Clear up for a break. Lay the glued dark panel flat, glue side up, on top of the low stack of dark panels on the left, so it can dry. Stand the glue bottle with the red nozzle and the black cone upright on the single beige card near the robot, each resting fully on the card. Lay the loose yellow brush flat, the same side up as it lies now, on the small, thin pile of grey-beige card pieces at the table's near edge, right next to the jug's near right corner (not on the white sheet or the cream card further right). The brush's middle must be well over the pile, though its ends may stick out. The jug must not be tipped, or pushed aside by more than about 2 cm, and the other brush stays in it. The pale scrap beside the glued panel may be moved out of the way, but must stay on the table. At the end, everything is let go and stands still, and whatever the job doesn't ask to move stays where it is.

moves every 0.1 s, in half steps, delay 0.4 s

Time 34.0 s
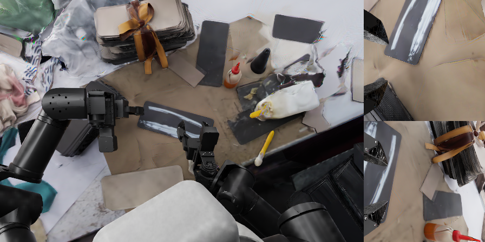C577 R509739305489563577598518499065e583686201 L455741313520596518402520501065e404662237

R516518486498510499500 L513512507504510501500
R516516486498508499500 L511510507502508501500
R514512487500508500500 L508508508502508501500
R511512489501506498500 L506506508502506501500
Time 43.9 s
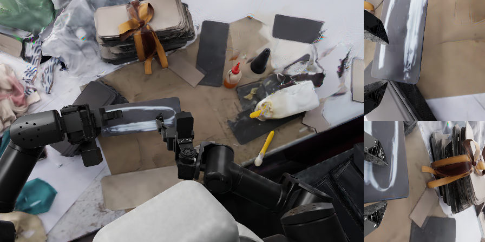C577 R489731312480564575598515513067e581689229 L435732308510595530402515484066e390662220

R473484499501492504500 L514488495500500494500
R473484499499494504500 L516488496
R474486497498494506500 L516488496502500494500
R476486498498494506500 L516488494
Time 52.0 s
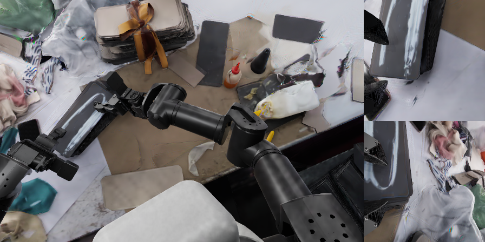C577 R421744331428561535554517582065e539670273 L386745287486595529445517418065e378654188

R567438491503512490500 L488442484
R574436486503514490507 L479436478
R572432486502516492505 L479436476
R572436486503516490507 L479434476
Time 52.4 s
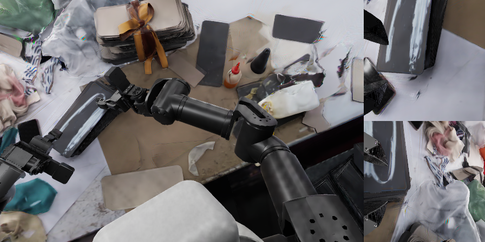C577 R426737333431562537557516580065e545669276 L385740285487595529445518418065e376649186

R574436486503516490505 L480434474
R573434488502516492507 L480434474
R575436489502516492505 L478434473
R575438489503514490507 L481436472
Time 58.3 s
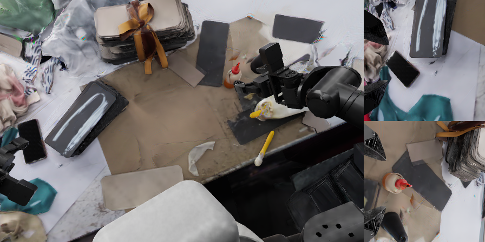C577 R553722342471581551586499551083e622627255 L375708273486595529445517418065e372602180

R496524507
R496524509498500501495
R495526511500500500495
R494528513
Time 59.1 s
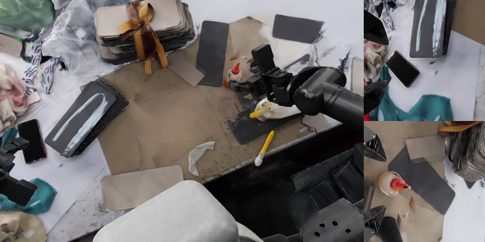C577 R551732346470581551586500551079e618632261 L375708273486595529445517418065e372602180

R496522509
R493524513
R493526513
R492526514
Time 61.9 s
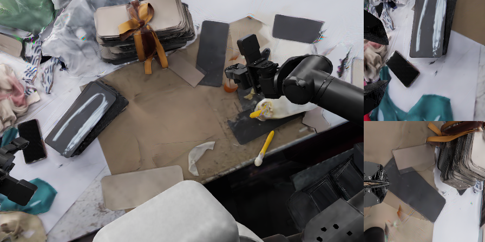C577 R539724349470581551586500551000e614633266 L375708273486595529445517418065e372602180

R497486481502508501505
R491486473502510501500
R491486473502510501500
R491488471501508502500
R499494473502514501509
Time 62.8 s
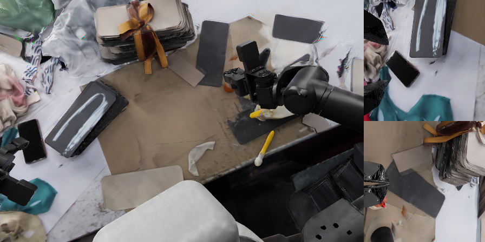C577 R538720344476579556591499541002e617632263 L375708273486595529445517418065e372602180

R510510478502516501512
R509514473501514498509
R506512477502512501500
R503508480502510501500
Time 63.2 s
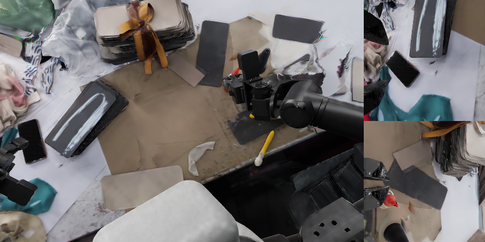C577 R539720339482578560596499529010e618633261 L375708273486595529445517418065e372602180

R503510482500512500518
R504510486502512501517
R502514484501512502513
R502514484502512501505
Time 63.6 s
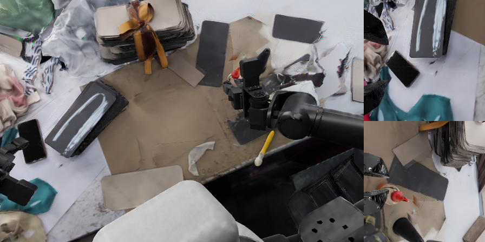C577 R542721336489576564598499519020e619634259 L375708273486595529445517418065e372602180

R500510485502510501500
R497508489
R500508494500506500520
R501508496502512501520
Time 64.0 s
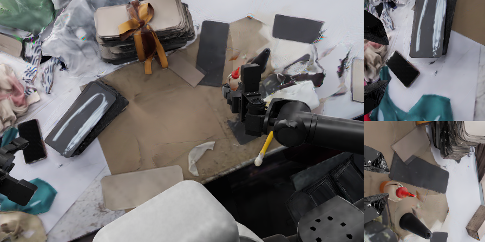C577 R543722334495575566600499509037e618636259 L375708273486595529445517418065e372602180

R502512494502512501515
R502514492500512500505
R503512495502512501500
R499508496502506501500
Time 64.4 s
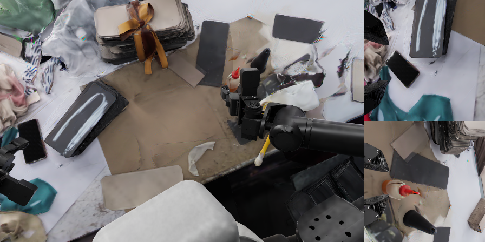C577 R544723333499574567600499502048e617638260 L375708273486595529445517418065e372602180

R502512494500506500521
R502510499502510501521
R503512497502512501516
R503514495502512501506
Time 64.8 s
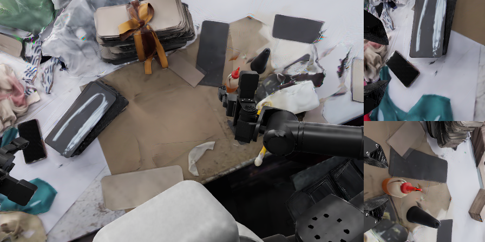C577 R544725332504573568600500494057e615641261 L375708273486595529445517418065e372602180

R501512496502510501500
R499508496
R499504498
hold
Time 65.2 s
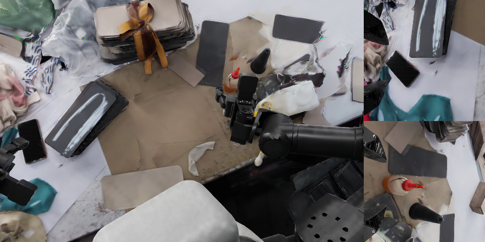C577 R545726332509572569599500486078e614644262 L375708273486595529445517418065e372602180

hold
hold
hold
hold
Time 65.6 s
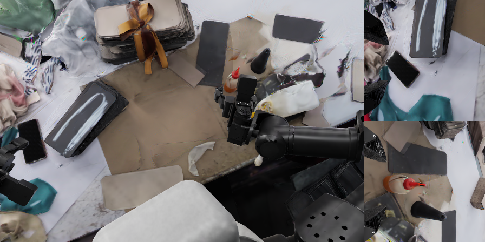C577 R545727332511572569599501483078e612646262 L375708273486595529445517418065e372602180

hold
R502510507
R504518516
R503522519
R503522519
R504524518
R504524518
R501516513
R501516513
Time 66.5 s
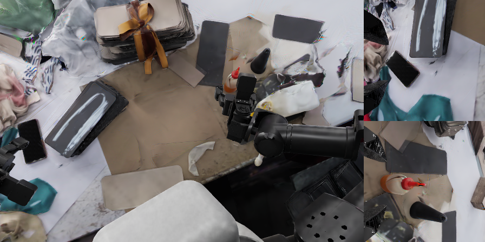C577 R546731335511571569599501483078e611648263 L375708273486595529445517418065e372602180

R502520517
R503522519
R504520518
R502520515
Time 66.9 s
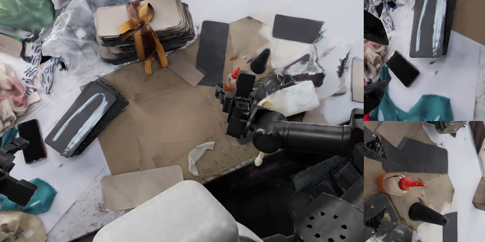C577 R546734338512571569599501483078e610649264 L375708273486595529445517418065e372602180

R502518515
R503516513
R501514513
R501512511
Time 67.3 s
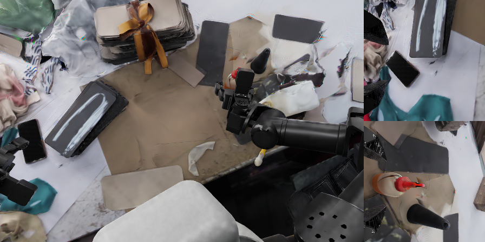C577 R547738342512571569599501483078e608650265 L375708273486595529445517418065e372602180

R499510510
R502510509
R500508508
R500508508
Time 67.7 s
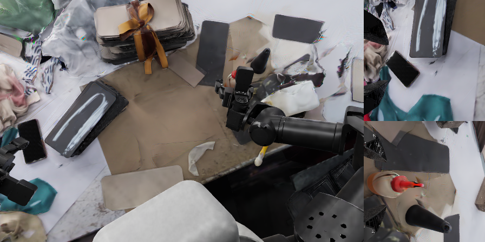C577 R547742345512571569599500483078e606652266 L375708273486595529445517418065e372602180

R500508508
R500506506
R500506506
R498504506
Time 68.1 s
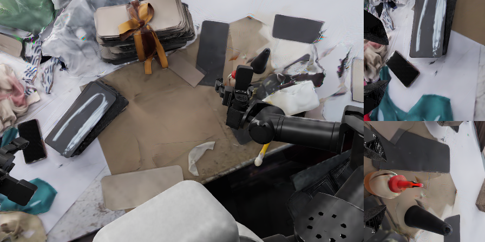C577 R548743346512571569599500483078e605653266 L375708273486595529445517418065e372602180

R498504506
R498506506
R498506508
R500506506
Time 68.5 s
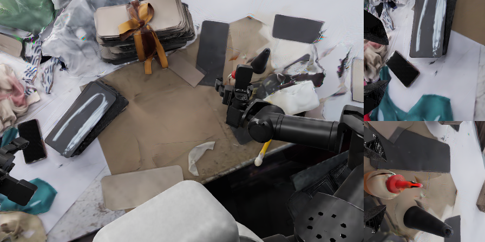C577 R548745348512571569599500483078e605653266 L375708273486595529445517418065e372602180

R500506506
R500506506
R498506506
R499502504498500499460
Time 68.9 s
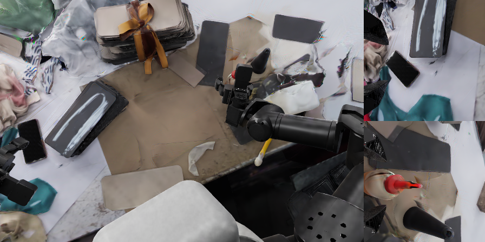C577 R548746349512571569599500483078e604654267 L375708273486595529445517418065e372602180

R498500501498500499460
R497498503500502500460
R497498503502500501460
R499498504501500502460
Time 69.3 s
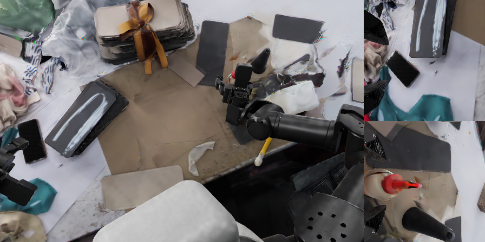C577 R549747349512572569599500483075e603654267 L375708273486595529445517418065e372602180

R501498502500500500460
hold
hold
hold
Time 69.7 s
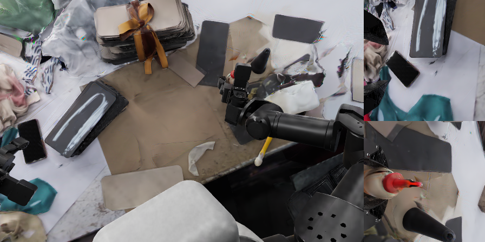C577 R548747350512572569599500483053e603654267 L375708273486595529445517418065e372602180

hold
R498476499
R496452499
R481430493
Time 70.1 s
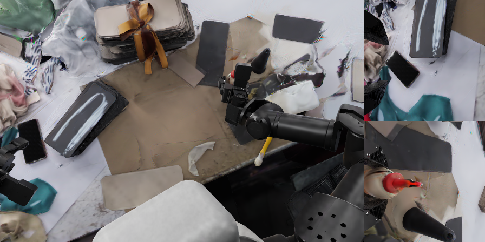C577 R548747350512572568599500483053e603654267 L375708273486595529445517418065e372602180

R471420484
R464416480
R463416482
R475448491
R488482499
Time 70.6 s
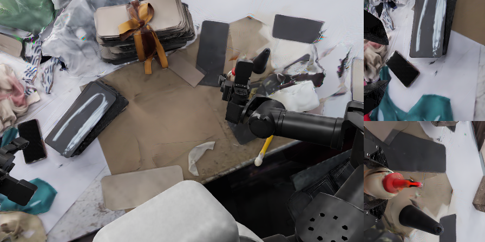C577 R547738348513572568598499482053e606650267 L375708273486595529445517418065e372602180

hold
R501502496
R501502496
hold
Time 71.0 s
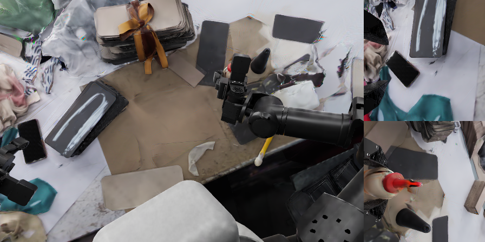C577 R541725346512572569599500483053e607647268 L375708273486595529445517418065e372602180

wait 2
R482502497499494502490e498502501
R430504492503478505490e485510509
R357506477506454508490e470518521
R294508450506432510490e453524529
R254506412507416512490e441528536
R235502368507402512490e430528539
R243506316506394510490e419526539
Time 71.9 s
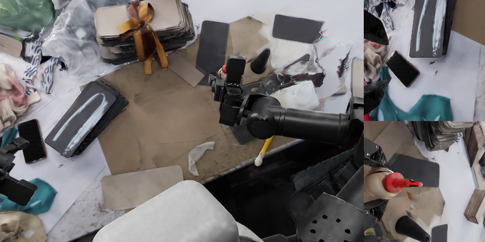C577 R532726344503571570600502494053e605648269 L375708273486595529445517418065e372602180

R273506280506392508490e413522539
R317514255506392502490e408516536
R371522253505396495490e407512531
R421528268506404491490e413506524
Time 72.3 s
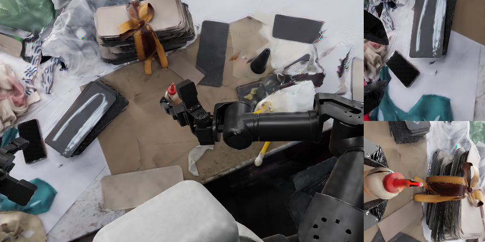C577 R482727322454566559583508556053e593653276 L375708273486595529445517418065e372602180

R464532302509418488490e421502518
R492532345507434487490e432500513
R506526390507450489490e450498509
R507516442505472495490e470498504
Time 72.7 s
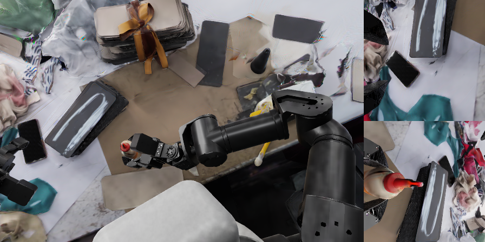C577 R448732272425566512520505598053e575656283 L375708273486595529445517418065e372602180

R502504478502488499490e487498503
R497498495
R494496498
R494496498
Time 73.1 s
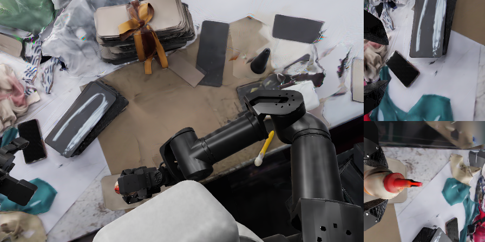C577 R447738244432572484477500597053e563657285 L375708273486595529445517418065e372602180

R496496499
R496498501
R498498501
hold
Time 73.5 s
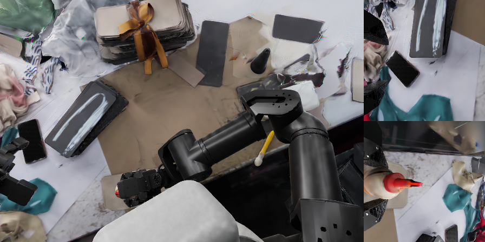C577 R448738242433572482474500596053e562657285 L375708273486595529445517418065e372602180

hold
R500510500
R500520500
R503530497
R503530495
R503528497
R503526497
R503522497
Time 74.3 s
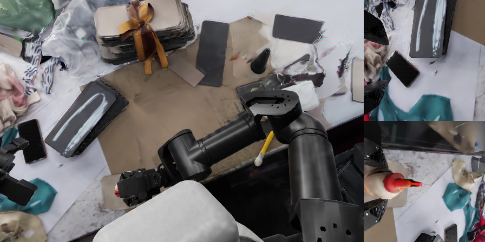C577 R447740243433572482474499596053e561657285 L375708273486595529445517418065e372602180

R503518495
R503512495498500499525
R503506495498500499525
R505506497499500498523
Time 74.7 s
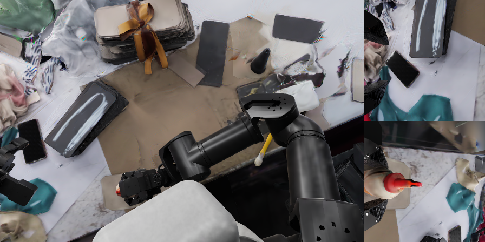C577 R447745243433572482474499596053e561659284 L375708273486595529445517418065e372602180

R505506497501500498510
R505506497
R502504499
R502504499
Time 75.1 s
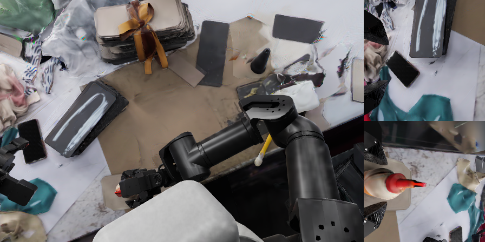C577 R446746242433572482474500596072e561660283 L375708273486595529445517418065e372602180

hold
R522480504
R541458511
R557436519
R565426521
R557422536499508502500
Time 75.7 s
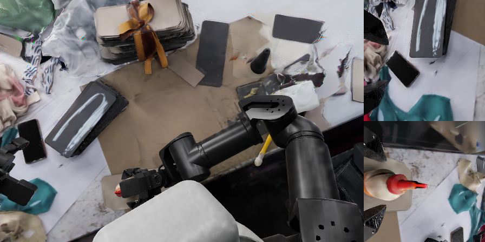C577 R448746242433572482474500596078e562659284 L375708273486595529445517418065e372602180

R547420548499512502500
R532422566502520501495
R521424578502526501495
R516424581501528502493
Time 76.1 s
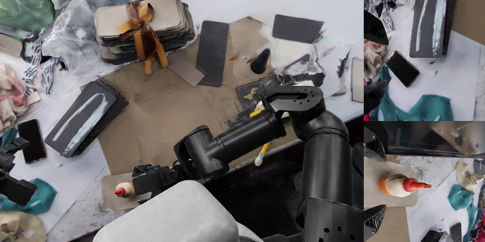C577 R459734245433572482475501597078e574651286 L375708273486595529445517418065e372602180

R515426583503528503495
R508454550503516503500
R502482517
hold
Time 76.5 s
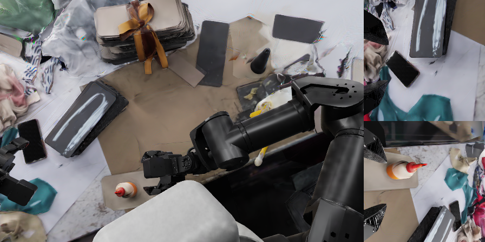C577 R466720258432573492490501599074e586642286 L375708273486595529445517418065e372602180

hold
hold
hold
R502500517498506501500e507502496
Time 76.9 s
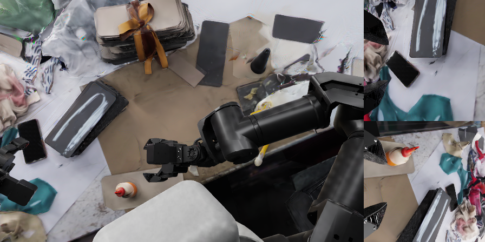C577 R468713266431572500499500600070e591637285 L375708273486595529445517418065e372602180

R514512566491522502500e527506482
R542530631485540502500e554512461
R590546691482558504500e578510440
R652560729482570504500e593502421
R725568744488576499500e594488409
R658544645495546497500e556488445
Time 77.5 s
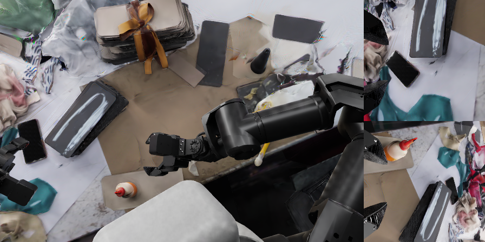C577 R470714275430571503509504599070e595638281 L375708273486595529445517418065e372602180

R693534632499544496500e550478443
R774522653503556497500e562460423
R731524619505544489500e544466443
R713500577505534489500e533464453
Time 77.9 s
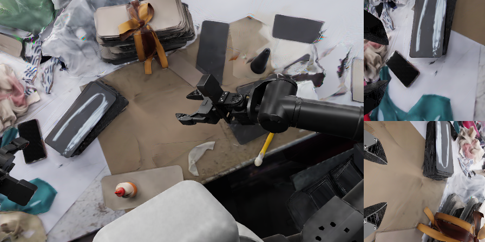C577 R501724317435571528552514585070e612637267 L375708273486595529445517418065e372602180

R742474579511534490500e533454447
R700482563510530486500e523464461
R633480529504518491500e513474474
R594478519503512495500e509480482
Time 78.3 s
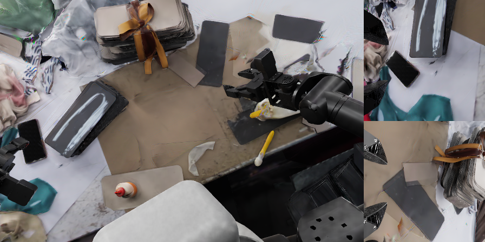C577 R544728341449572547575511566070e621631255 L375708273486595529445517418065e372602180

R576486518504510493500e506486487
R512498503
hold
hold
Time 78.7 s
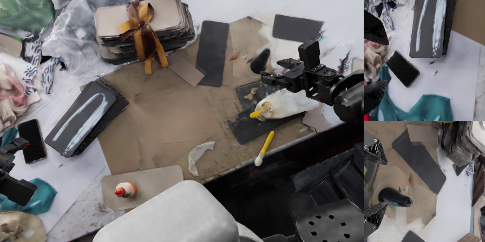C577 R579723352463572558585502552070e626625249 L375708273486595529445517418065e372602180

hold
R494510507
R490518514
R490524516
R492524514
R494526513
